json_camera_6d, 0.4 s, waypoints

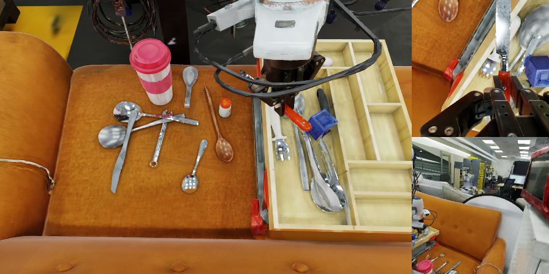R 142 -58 481, 20 57 80, 88 -47 12, 15. Camera 634, 0 -46 -89
{"arm": {"position": [0.142, -0.058, 0.481], "rotation": [-0.442, -0.674, 0.592, 0.875, -0.469, 0.120], "gripper": 0.015}}

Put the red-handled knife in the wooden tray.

{"arm": {"position": [0.290, -0.050, 0.480], "rotation": [-0.004, -0.816, 0.578, 1.000, -0.018, -0.019], "gripper": 0.000}}
